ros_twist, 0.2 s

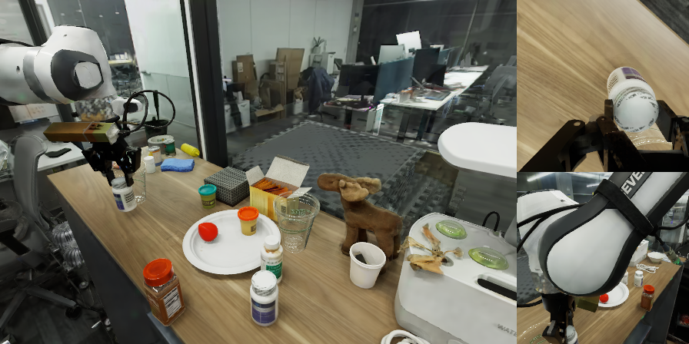R 498 315 106, 2 0 -100, -60 80 -1, 39. Camera 304 -346 423, 65 61 -45, 68 -74 -2

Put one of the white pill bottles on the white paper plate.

twist: {linear: {x: 0.128, y: -0.272, z: 0.086}, angular: {x: -0.01, y: -0.02, z: -0.84}}
gripper: {position: 0.000}
